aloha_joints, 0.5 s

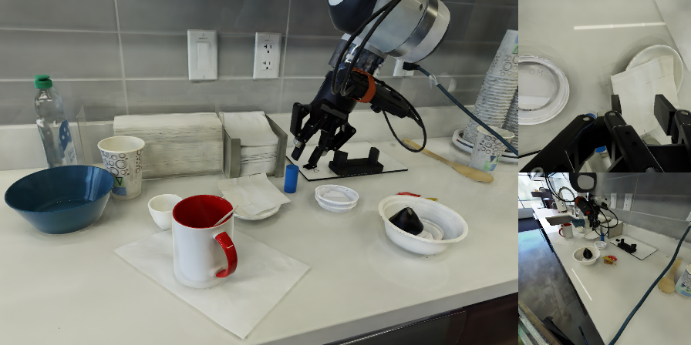R joints 0 16 -5 -118 33 138 -4, 621 10 123, 15 34 -93, 37 85 37, 34. Camera 213 495 401, 66 -60 -45, -64 -76 6
[-0.005, 0.286, -0.081, -2.052, 0.570, 2.402, -0.063, 0.41]

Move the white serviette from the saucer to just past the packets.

[-0.070, 0.389, -0.042, -2.043, 0.841, 2.429, -0.335, 0.41]
